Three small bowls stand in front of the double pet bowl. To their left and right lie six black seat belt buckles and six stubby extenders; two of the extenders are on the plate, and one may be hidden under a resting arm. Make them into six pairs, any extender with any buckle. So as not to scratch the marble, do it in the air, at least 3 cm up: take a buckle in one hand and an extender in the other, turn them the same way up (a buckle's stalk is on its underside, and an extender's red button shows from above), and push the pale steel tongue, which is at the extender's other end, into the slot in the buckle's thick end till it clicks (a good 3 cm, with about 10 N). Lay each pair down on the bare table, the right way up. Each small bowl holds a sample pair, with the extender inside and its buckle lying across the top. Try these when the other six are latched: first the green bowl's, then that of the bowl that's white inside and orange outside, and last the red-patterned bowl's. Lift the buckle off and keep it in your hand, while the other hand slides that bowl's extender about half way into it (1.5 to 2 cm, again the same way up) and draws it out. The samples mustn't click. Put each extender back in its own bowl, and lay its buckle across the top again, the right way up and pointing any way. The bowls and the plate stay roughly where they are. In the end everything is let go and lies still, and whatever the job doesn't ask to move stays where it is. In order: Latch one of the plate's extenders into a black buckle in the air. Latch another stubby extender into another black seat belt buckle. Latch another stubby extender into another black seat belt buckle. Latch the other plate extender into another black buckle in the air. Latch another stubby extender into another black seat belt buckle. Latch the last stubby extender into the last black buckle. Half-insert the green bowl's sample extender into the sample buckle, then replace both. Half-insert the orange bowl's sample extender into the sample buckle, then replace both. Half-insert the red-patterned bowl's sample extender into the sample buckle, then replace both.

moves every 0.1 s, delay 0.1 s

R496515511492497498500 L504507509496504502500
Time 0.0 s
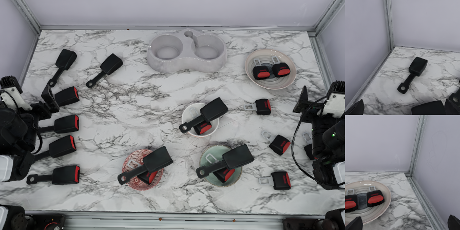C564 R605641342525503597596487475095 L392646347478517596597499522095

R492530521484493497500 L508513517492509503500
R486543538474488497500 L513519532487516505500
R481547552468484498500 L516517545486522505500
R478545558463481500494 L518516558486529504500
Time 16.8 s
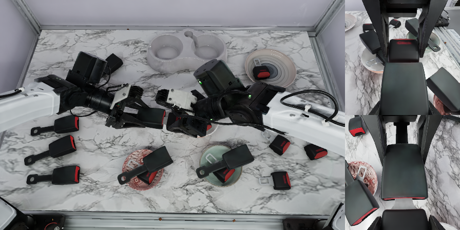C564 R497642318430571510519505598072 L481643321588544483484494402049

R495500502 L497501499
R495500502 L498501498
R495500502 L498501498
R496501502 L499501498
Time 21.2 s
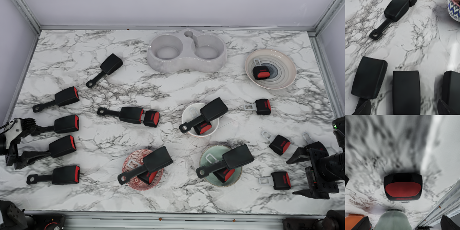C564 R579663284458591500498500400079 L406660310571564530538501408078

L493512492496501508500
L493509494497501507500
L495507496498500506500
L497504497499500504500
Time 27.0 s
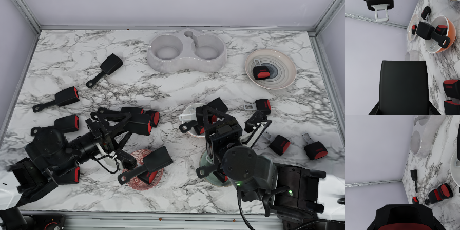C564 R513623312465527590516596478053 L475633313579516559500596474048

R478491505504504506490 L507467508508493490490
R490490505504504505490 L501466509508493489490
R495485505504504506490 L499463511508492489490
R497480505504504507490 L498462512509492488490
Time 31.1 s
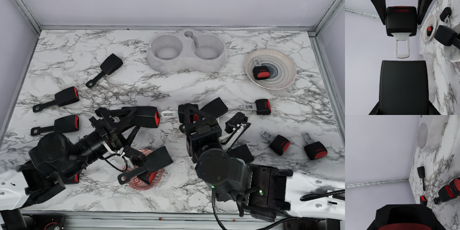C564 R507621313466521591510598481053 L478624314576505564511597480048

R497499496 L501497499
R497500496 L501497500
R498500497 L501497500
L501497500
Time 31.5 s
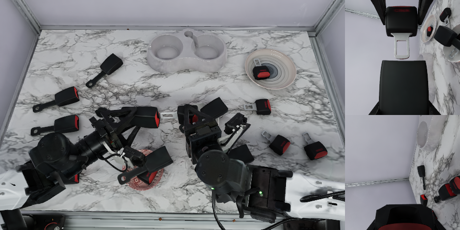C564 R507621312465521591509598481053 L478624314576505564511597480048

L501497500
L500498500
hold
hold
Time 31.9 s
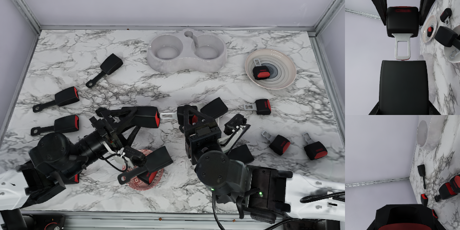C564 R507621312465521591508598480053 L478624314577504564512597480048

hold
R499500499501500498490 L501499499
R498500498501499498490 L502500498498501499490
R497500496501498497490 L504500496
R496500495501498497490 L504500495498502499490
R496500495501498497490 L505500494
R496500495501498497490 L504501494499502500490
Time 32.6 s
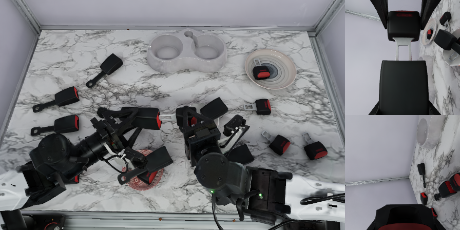C564 R506621310463521591509598480053 L479624313578504563513597478048

R497500497501498498490 L503501496
R498500498500499499490 L502501497
hold
hold
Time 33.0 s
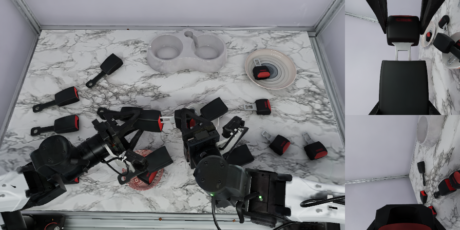C564 R505621310463521590509598480053 L480624311579504561512597478048

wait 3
R495500500500500501490 L500501500
R491500501499500503490 L500500500
R480500498498497504490 L504497497501503499490
R472500495497494505490 L508494493502506499490
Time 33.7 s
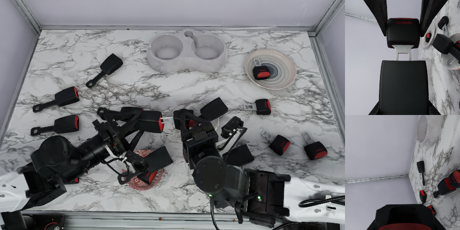C564 R504621310463522590509598480053 L480624311579504561512597478048

R460499488497489506490 L513491487503510498490
R449498481496483508490 L519488480504515497490
R446498477496481508490 L522485477504517496490
R448496475495481509490 L523482475504518496490
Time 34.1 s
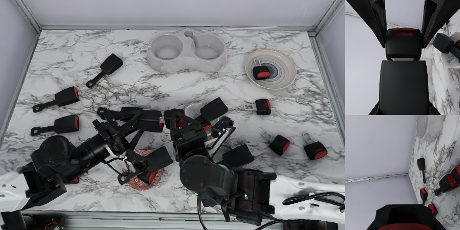C564 R499622310463522590509598480053 L480624312578505563512597478048

R459499478496482506490 L519490477503515497490
R470503481496484503490 L515498479501514499490
R494502490498492500490 L506502487500508500490
R516503500500500497490 L496507497499501502490
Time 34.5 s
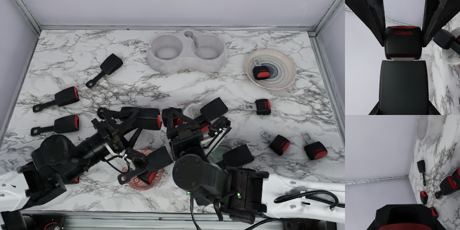C564 R498622311465522591509598480053 L479624313576505564512597478048

R531502505502506495490 L489512503498496503490
R546502510503511493490 L483516509497492504490
R538498510503511495490 L487510509499493502490
R530495509504510497490 L490505510500493501490
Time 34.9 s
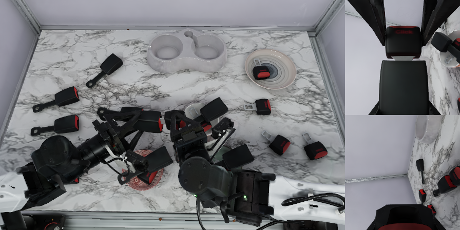C564 R500622309462523590510597479053 L480625311579506561511597476048

R528495511504511497490 L488505512500492501490
R528495511504511497490 L488505513500491501490
R528495511504511497490 L488505513500491501490
R528495511504511497490 L488506513500491501490
R528495511504512497490 L488506513500491501490
R527496511504511497490 L487506513500491501490
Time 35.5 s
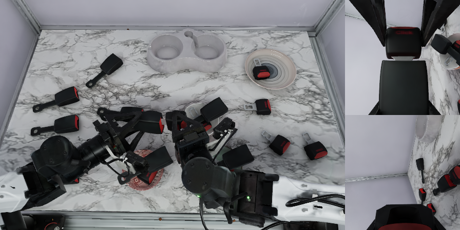C564 R501621309462522590510597480053 L481624311579505561512597477048

R526498512504512496490 L486509513499491502490
R526499512504512496490 L486510513499491502490
R526499512503512496490 L486510513499491502490
R505496504502505501490 L497500505501497500490
R485493496500498506490 L508490497504504497490
R490496499500499503490 L504495499502502498490
R496499502501501500490 L498501502501500500490
R496501503500500500522 L497503502
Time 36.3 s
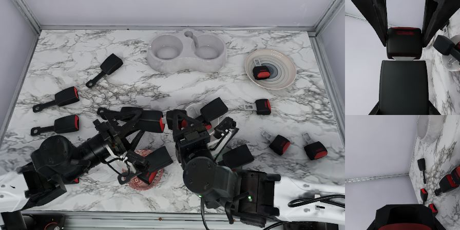C564 R501621309462522590509598480053 L481623311579504561513597477048

R496501502500500500522 L497503502
R496501502500500500521 L498503501
R495501501 L498503501
R496501502 L498502501
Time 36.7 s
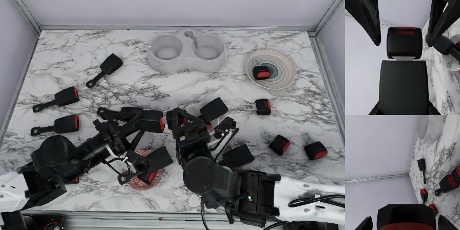C564 R501621309462522590509598480073 L481623311579505561512597477048

R496501502 L498502501
R496501502 L498502501
R508497498 L495504501496503501490
R520493495498499499500 L492506502492506503490
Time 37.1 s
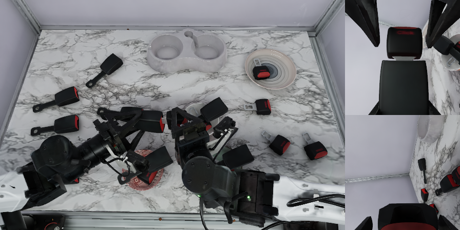C564 R500621309462522590509598480073 L481623311579505561512597477048

R541509494494496488500 L484525506477507509490
R560527494490493477500 L480540507464508514490
R568540508482492471500 L474555506449505516490
R565547521475491468500 L470566502438503516490
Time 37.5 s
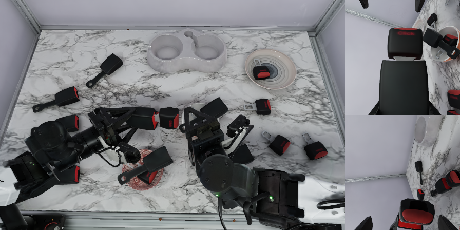C564 R513620309462529588518595476073 L474630317579525556503590456048

R559563531465493468500 L467568494434500510490
R555576532458493468500 L465568488433498505490
R551575528452495477500 L463575476433495500490
R550574524448496483500 L463579467433493496490
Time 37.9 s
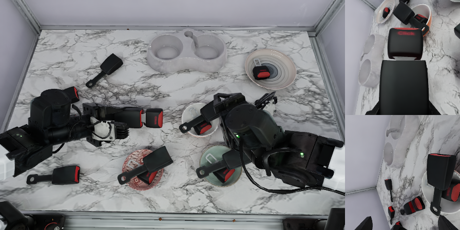C564 R530631324475559577536579451073 L463645321573554542502560420048

R553567516444499494500 L470569468443493492490
R553558510442501502505 L477560472453493489490
R555546504443505514506 L485550472465495491490
R554538500444509523505 L492541473474498493490
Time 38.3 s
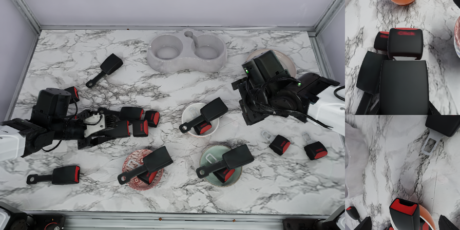C564 R549649339485589542535545418076 L452665320570568523516517403048

R551527499452512529500 L497526475483501495490
R546517501459515533500 L499516477487502497490
R537517497471514525500 L500509478489502497490
R531520495480512516500 L501507478489502497490
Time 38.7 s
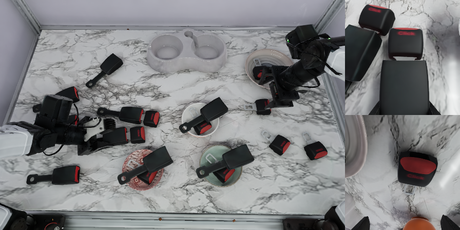C564 R574660349465593509506511401079 L450673318569570518520506402048

R512515487487506509500 L501506478489503497490
R498507485491501506500 L501507478489503497490
R492501485493500506500 L501507478489503497531
R492500485493499505500 L501507478489503497531
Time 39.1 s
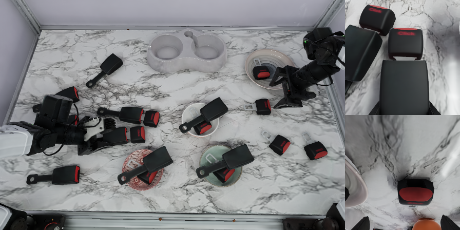C564 R579663349462592506500506400079 L450673318570570518520506402049

R492500485493500505500 L500507479490503497529
R493500485493500504500 L497509481491501500500
R494501487494500504500 L495510484492500502500
R496501490495500502500 L495509489493499503500
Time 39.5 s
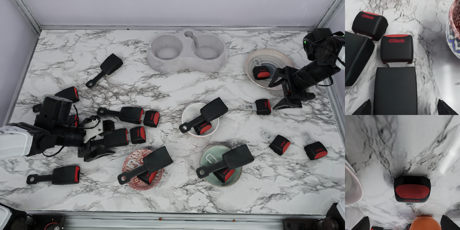C564 R578663347459591503500503400079 L451673314573567512517500401078

R497502493497500501500 L497506494496499503500
R499502495 L498493498497500502500
R499502497 L500480501499500501500
R500502498 L497472497498501503500
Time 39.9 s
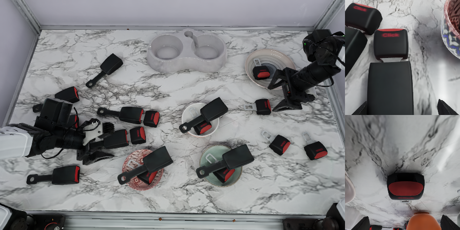C564 R577663346458591501500501400079 L450674311572569509517495402078

R500502498 L496465496498502503500
R500502499 L486469501499505505500
L476479505499507506500
L456485513500509506500
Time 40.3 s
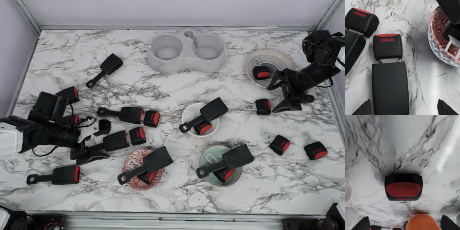C564 R577663345458591500501500400079 L446666311570572505517491402078

L443488517501511505500
L431487522504510501500
L428485523507510498500
L429484521511509495500
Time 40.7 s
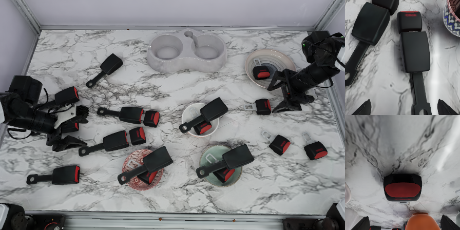C564 R577663345458591500501500400079 L425663321567574505518491402078

L431484521513507494500
L446495515511504496500
L459504511508500499500
L481505505505501500500
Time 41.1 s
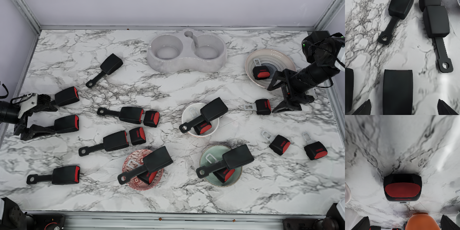C564 R577663345458591500501500400079 L404663328570570513521497402078

L494501504504503501500
L499498504504504501500
L500497504504503501500
L500497504503503501500
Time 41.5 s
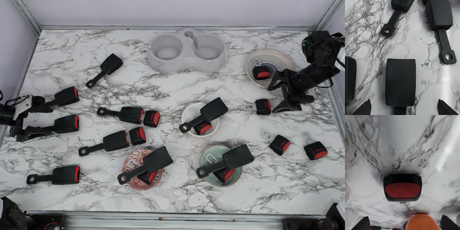C564 R577663345458591500501500400079 L403664327570570513521497402078

L500497504503503501500
L499497504503502501500
L499498504
L500498502
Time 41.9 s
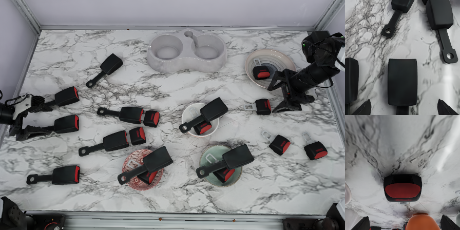C564 R577663345458591500500500400079 L403663328570570514519500402078

hold
hold
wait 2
R497512501499500499500 L504512500
R495525501499501497500 L508523501498500500500
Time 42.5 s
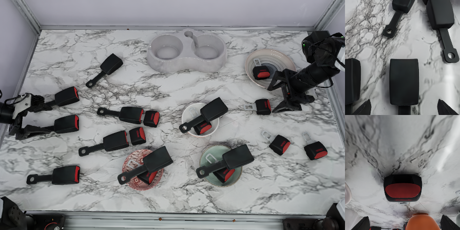C564 R577663346458591500500500400079 L403663329570570514519501402078

R493531503500501497500 L512531504499499500500
R492535505501501498500 L515536505500498499500
R492530506501501500500 L514532502500498499500
R493524505501500501500 L512527501500498499500
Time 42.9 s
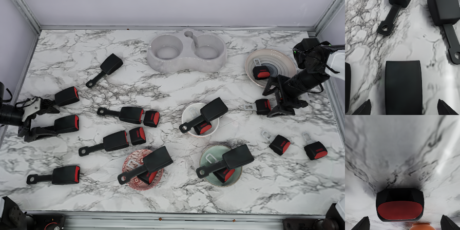C564 R575672345460592499500499400079 L406671329570570512517500401078

R496514504 L506517501
R498506503 L502510500500499500500
R499502502 L501505500
L501504499
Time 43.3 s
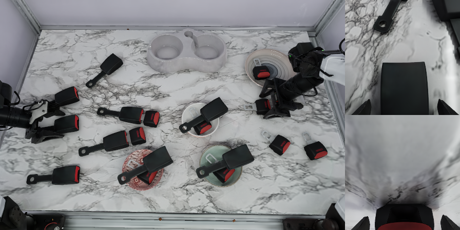C564 R574675346460592500500500400079 L408674330570570512517500401078

L501504499
L501504499
L501504499
L501504499
L501503497
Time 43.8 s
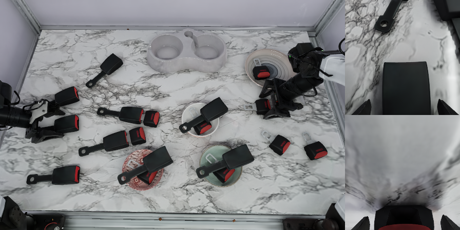C564 R574675346460592500500500400079 L407675330570570513517501401078

R500498502 L501502497
R500497502501499501460 L501501498499499500460
R500497502501499501460 L501500499499500500460
R500497503502499500460 L500500500500500500460
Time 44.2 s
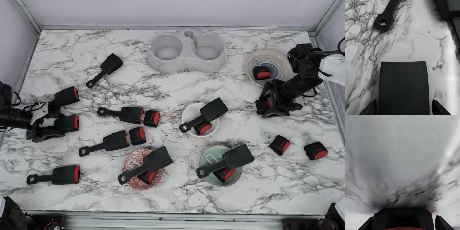C564 R574676345460592499500499400053 L408675329570570513518500402049

R500497503501499500460 L500500500500500500460
R500497503501499500460 L500500500500500500460
R500497503501499500460 L500500500500500500460
R500484501501500500490 L500485502501500500490
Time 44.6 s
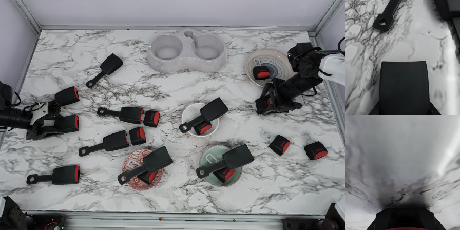C564 R574675346460591500501501400053 L408675329570570513518500402049

R499470500502500501490 L501471504502500499490
R500462497501500500490 L501463504502500500490
R500456494500500500490 L500454505502500502490
R496446497504499498490 L502456514510502508490
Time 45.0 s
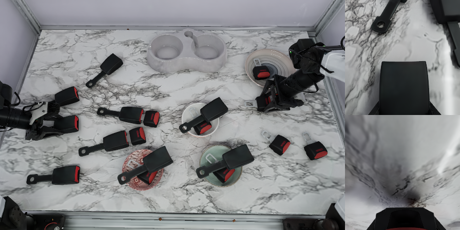C564 R574670347460591499501500400053 L408671329570570512518498402049

R494439501508498496490 L505463520516503514490
R482433514521495490490 L517465532526505522490
R470430524532492485490 L526463545536506528490
R454432523540491483490 L539452551545504526490
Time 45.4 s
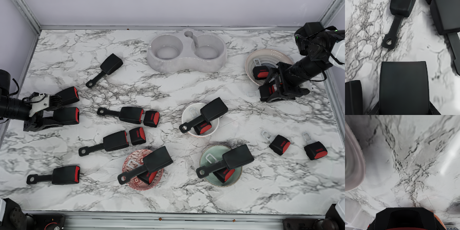C564 R569655350465593509507512401053 L415663333561577518509516402049

R444433524546492484490 L546440556552501522490
R436430523551495490490 L551429553557497512490
R433429519554498496490 L555420551560495505490
R432430510555502504490 L557413539560493494490
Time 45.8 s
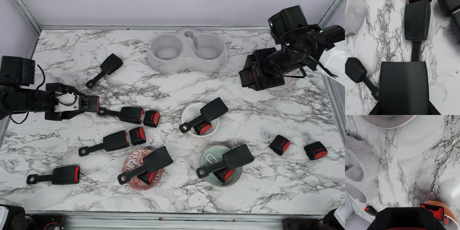C564 R547638352471587541527548416053 L434652340553573544494555417049

R431427504557504511490 L557406530561492486490
R433430491554507518490 L553403513557492478490
R435431481551508524490 L549398501555492472490
R439449475540508524490 L543411494545492472490
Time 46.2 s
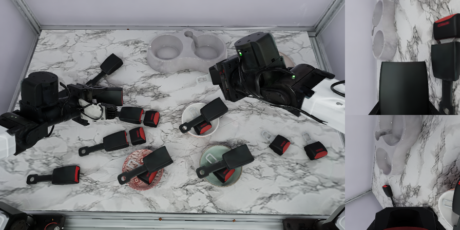C564 R524629345463562569529579446053 L454643338560547564497582443049

R443465473530508522490 L538424490536493473490
R452467482521507518490 L530431496527493477490
R459469490514507515490 L524435502522494480490
R475485497508506509490 L514451506516494486490
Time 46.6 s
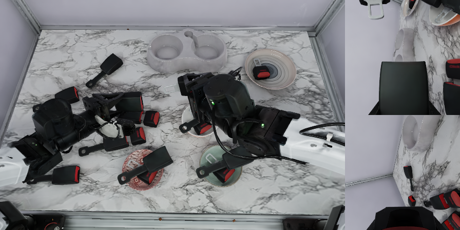C564 R504626334454543578522590463053 L468636330568527568507590457049

R486492499505505506490 L507467506511495490490
R495488502505505506490 L502468508510495491490
R498485503505505507490 L499466510511495491490
R499483505505505507490 L497464511511494491490
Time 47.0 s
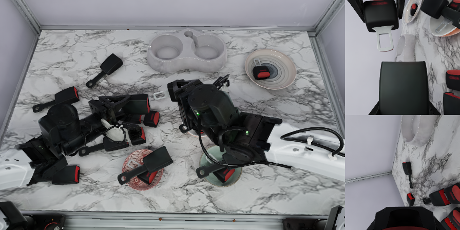C564 R501628333455543578523590463053 L470637329569527567507590457049

R499484505505505507490 L497464511511494491490
R499484504505505507490 L497464512511494491490
R499484505505505507490 L497464512511494491490
R499484504505504507490 L498465511511495491490
R499487503504503506490 L499466509511496491490
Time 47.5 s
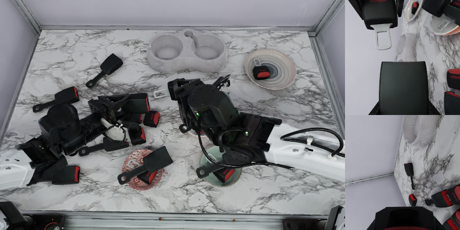C564 R501626334456540580519591464053 L470636330567526569509590458049

R500491502502502504490 L500469507510497492490
R500495501 L501474505508499494490
L501480503505500495490
L502486501503501497490
